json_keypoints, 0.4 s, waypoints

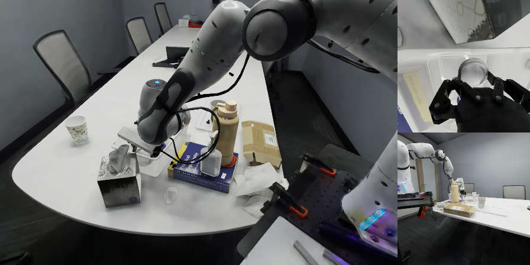R 711 208 38, 25 12 -96, 89 37 27, 76. Camera 91 543 641, 56 -59 -58, -71 -70 3
{"arm": {"points": [681.4, 194.0, 153.2, 668.2, 190.1, 24.6, 753.5, 226.0, 50.8]}}

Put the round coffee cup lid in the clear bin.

{"arm": {"points": [682.8, 195.0, 150.5, 687.3, 197.5, 27.4, 736.5, 218.2, 42.1]}}
